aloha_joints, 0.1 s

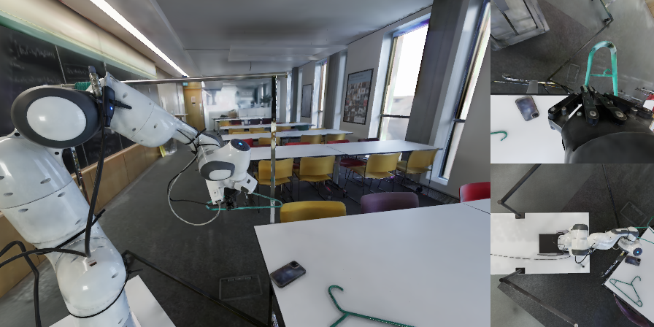R joints 1 -11 -5 -140 34 132 -1, 491 52 287, 15 41 -90, 38 82 44, 6. Camera -22 -540 721, 70 66 -29, 68 -73 -3
[0.023, -0.200, -0.079, -2.444, 0.588, 2.303, -0.015, 0.07]

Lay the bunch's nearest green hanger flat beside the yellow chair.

[-0.002, -0.131, -0.088, -2.426, 0.540, 2.371, -0.011, 0.00]
